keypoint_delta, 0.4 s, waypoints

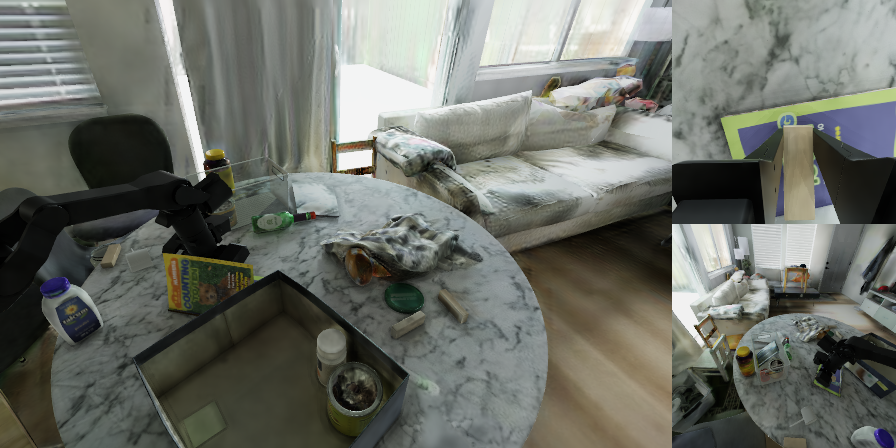R -267 532 566, 12 98 16, 94 -6 -34, 21. Camera 562, 1 57 82, 100 -1 0

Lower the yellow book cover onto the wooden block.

R500507499506499499493500504
